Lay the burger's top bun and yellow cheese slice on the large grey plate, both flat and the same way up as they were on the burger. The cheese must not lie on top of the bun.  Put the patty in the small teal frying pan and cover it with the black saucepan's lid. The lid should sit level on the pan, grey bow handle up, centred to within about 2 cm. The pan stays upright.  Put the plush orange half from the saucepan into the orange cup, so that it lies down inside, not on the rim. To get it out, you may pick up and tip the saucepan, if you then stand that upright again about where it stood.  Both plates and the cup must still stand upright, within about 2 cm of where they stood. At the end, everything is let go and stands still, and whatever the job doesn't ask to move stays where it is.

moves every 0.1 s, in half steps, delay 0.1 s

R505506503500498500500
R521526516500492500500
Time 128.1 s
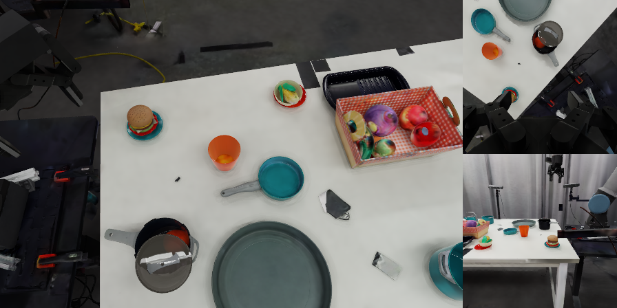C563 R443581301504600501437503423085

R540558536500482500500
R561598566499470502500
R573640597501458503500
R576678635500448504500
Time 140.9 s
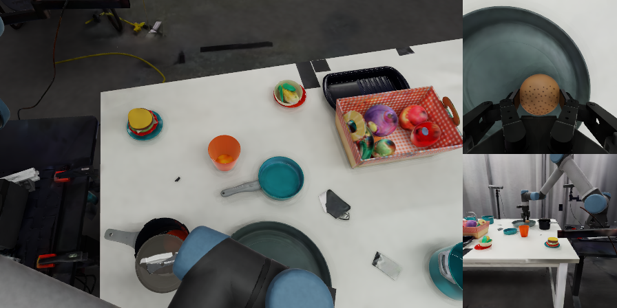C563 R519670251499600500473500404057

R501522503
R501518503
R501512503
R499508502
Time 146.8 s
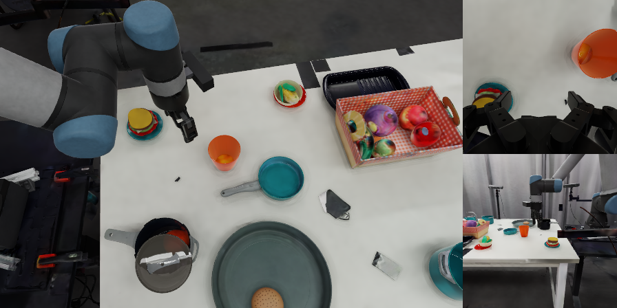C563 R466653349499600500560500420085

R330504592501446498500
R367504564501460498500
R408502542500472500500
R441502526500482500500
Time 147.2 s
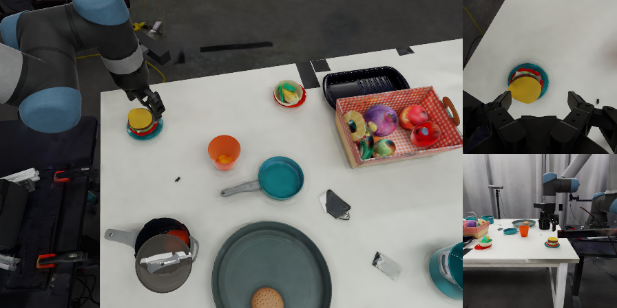C563 R445653361500600500576500435085

R470500514500490500500
R487500507
R496500503
hold
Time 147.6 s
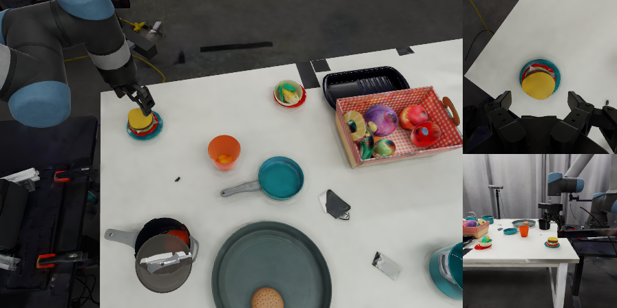C563 R440653363500600500580500439085

hold
hold
R500510500500498500500
R497522501500496500500
R497532501
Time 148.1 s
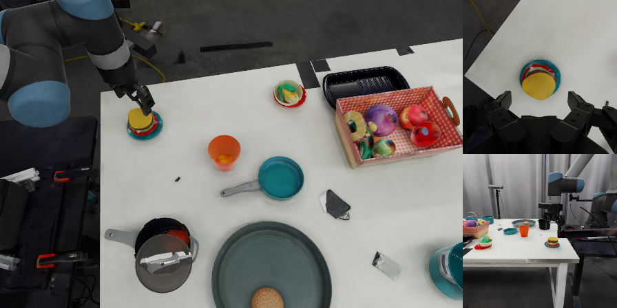C563 R440653364500600500580500440085

R496540500
R496544500
R497546501
R498546499
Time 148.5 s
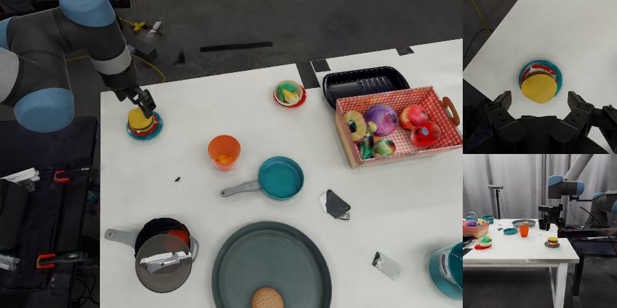C563 R439657364500600500581500441085

R498546499
R498546499
R498546499
R498540499
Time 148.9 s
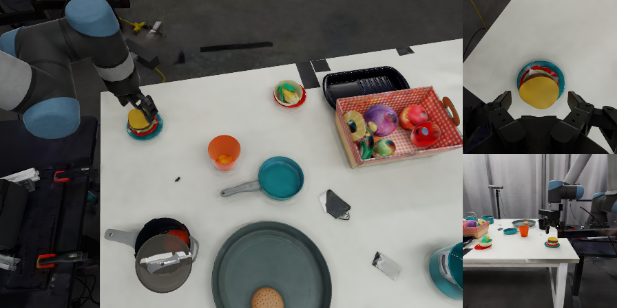C563 R439662364500600500581500442085

R498534499
R498524499
R498518499
R498514499
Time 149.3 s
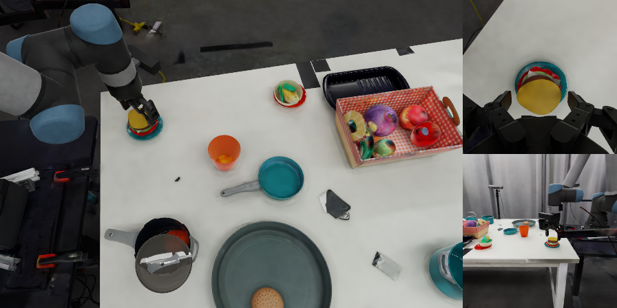C563 R439666364500600500581500442085

R498510499
R498508499
R498506499
R498506499500498500460
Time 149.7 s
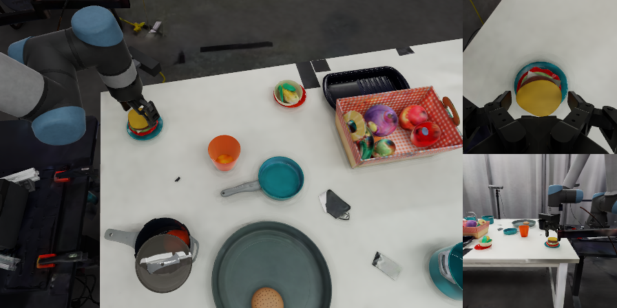C563 R439667364500600500581500442085

R498504499500498500460
R498502499500498500460
hold
R500500500500500500460
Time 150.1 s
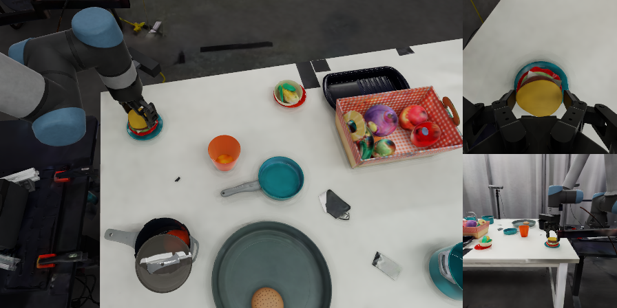C563 R439668364500600500582500442069

R498496499500500500460
R498496499500500500460
R498496499500500500460
hold
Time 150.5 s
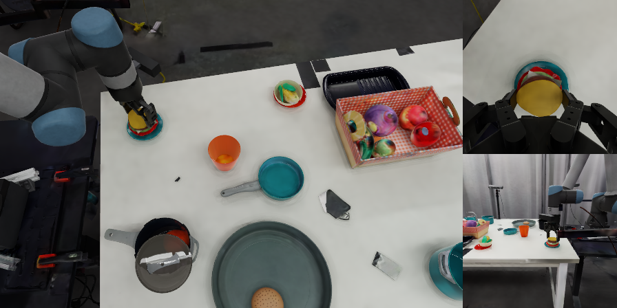C563 R439668364500600500582500442066

hold
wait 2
R502486501
R502476501
R503466499
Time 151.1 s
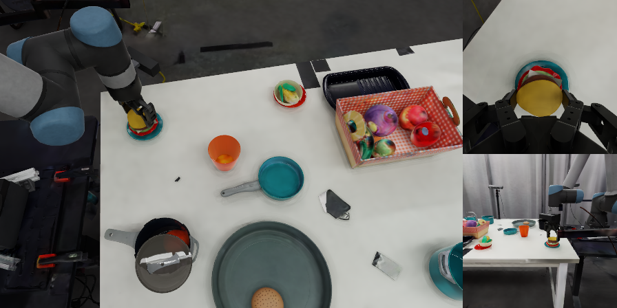C563 R439667364500600500582500442066

R504458500
R505454498
R507452499
R508452497
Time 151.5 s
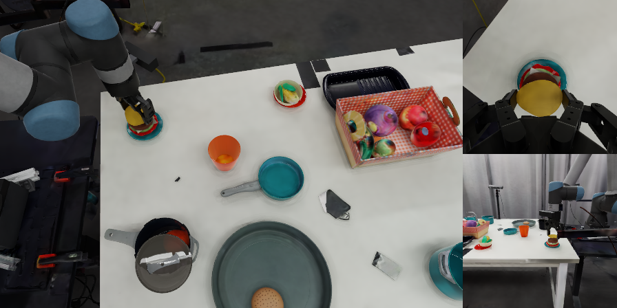C563 R439663363500600500582500442066

R508452497
R511452497
R512452495
R513452493
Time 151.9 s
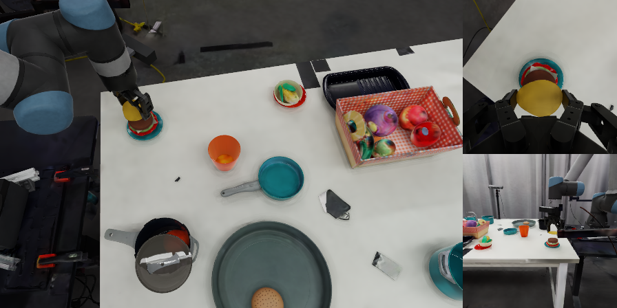C563 R439657363500600500582500442066

R514452491
R514452491
R515452490
R517452489
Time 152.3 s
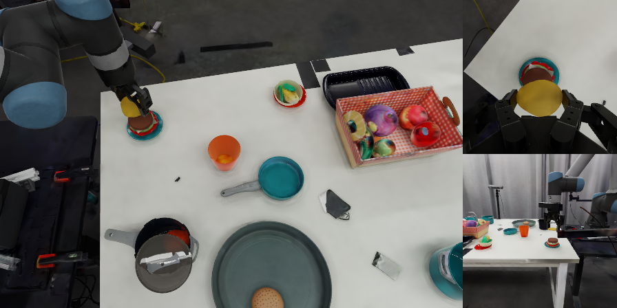C563 R440651362500600500582500442066

R517454489
R515464492
R512476495
R509484496
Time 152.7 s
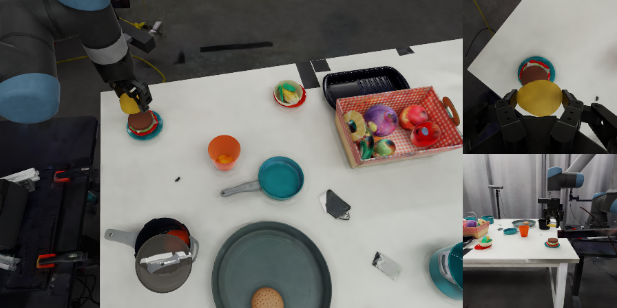C563 R441646361500600500582500442066

R508492497
R507494499
R506496501
R506498501
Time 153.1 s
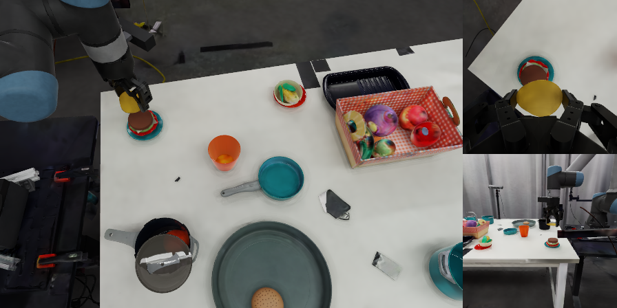C563 R441645360500600500582500442066

R504498500
hold
hold
hold
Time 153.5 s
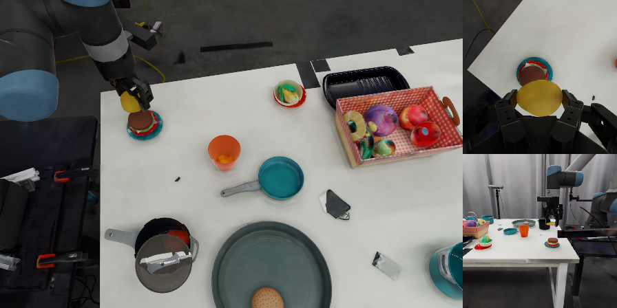C563 R442645360500600500582500442066

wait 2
R522502493
R587504467
R679510420
R777520354
R742520365
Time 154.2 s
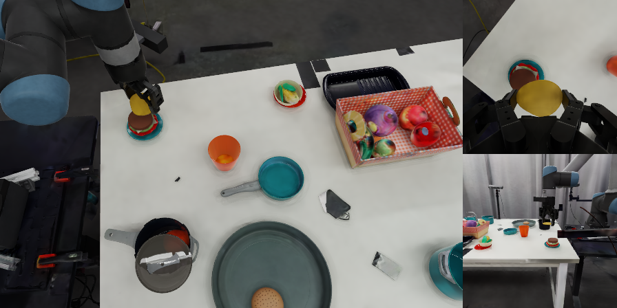C563 R452645357501600500582500442066

R682518390
R714532332
R661528365
R719548276499502502490
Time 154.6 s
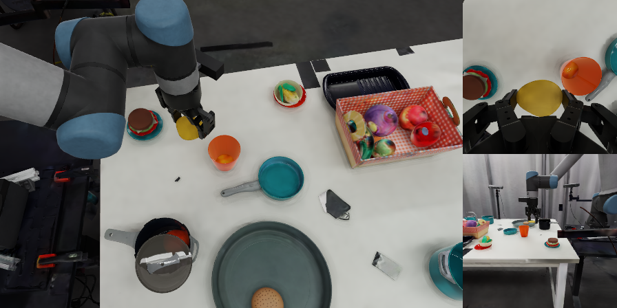C563 R480647341501600500582500442066

R671542316
R699562236
R646550290
R652566234
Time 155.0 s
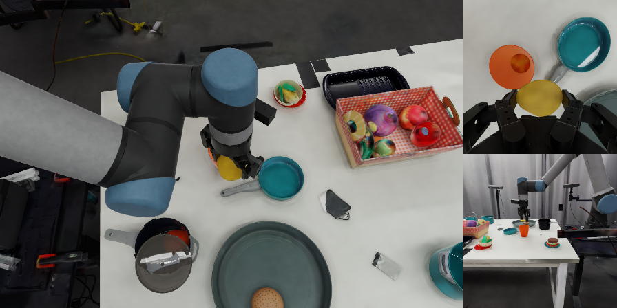C563 R503652316500600500581500442066

R607552294
R601560273
R575554305
R552542353
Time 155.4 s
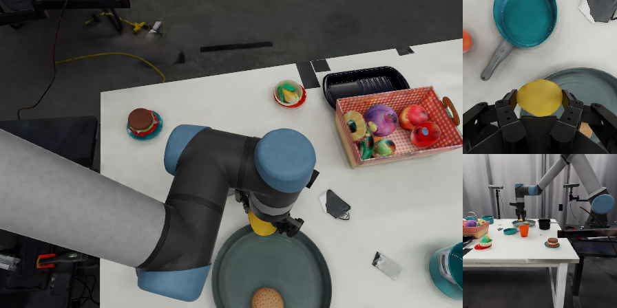C563 R519659289500600500581500442066

R530530403
R514518447
R505510473
R502506488
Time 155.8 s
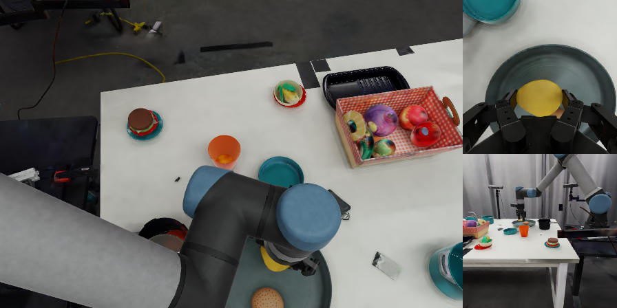C563 R524663275500600500581500442066

R500504496
hold
R498500504
R497500505
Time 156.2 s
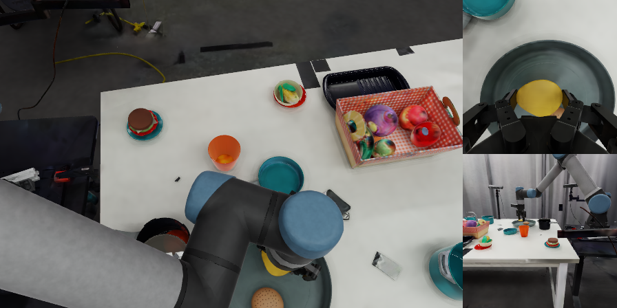C563 R524663273500600500581500442066

R497498505
R498498504
R498498504
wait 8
R502510501
R501520503
R500530504
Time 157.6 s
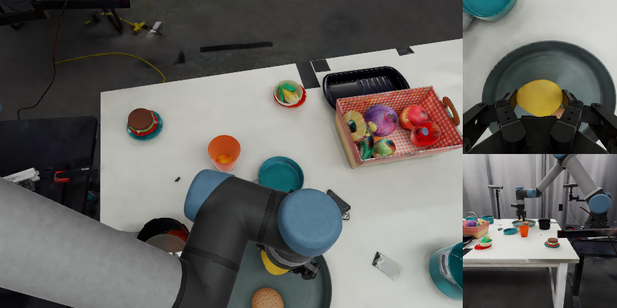C563 R524663274500600500581500442066

R498540504
R498546504
R496548503
R496550503
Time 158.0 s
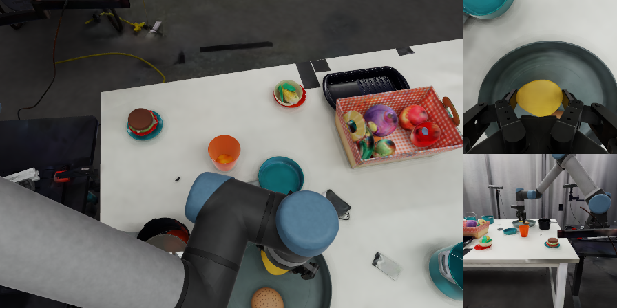C563 R524666274500600500581499442066

R496550503
R496544503
R497538501
R497530501
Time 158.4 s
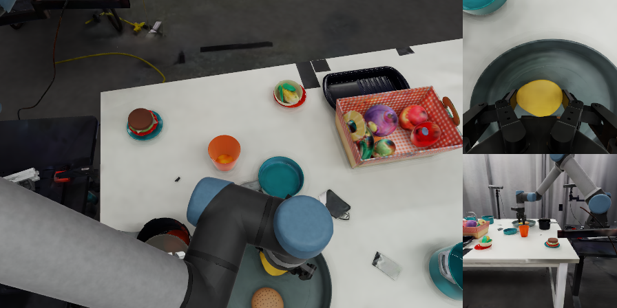C563 R524671274501600500581499442066

R497524501
R497518501
R497516501
R496512503502500501519
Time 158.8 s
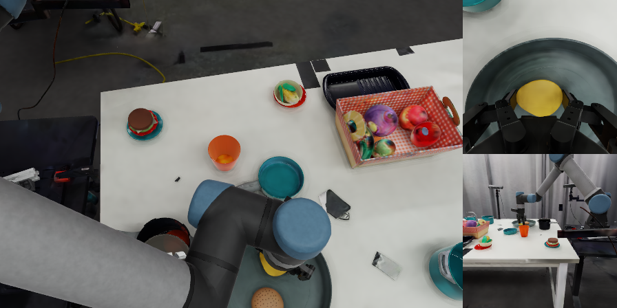C563 R524673274501600500581499442066

R496510503502500501519
R496510503502500501519
R497510501502500501519
R497508501502500501516
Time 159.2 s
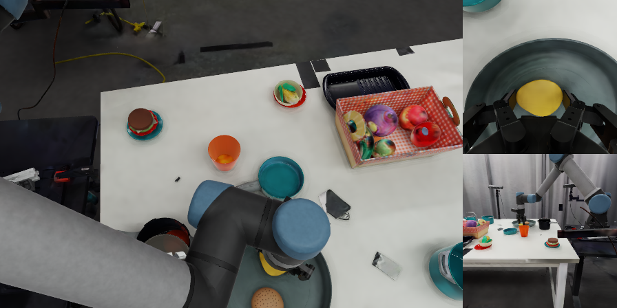C563 R524674274501600500581500442076

R498506499
hold
hold
hold
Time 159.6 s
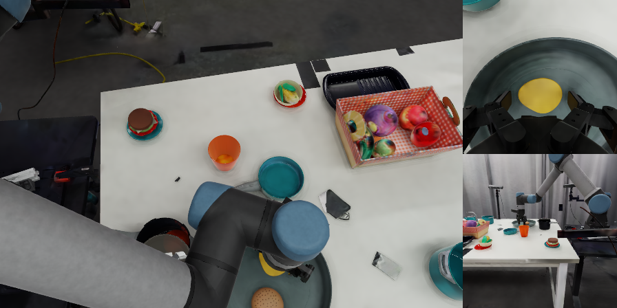C563 R524675275500600501581500441085

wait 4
R500488500
R500478500
R500468500
R500460500
R499454502
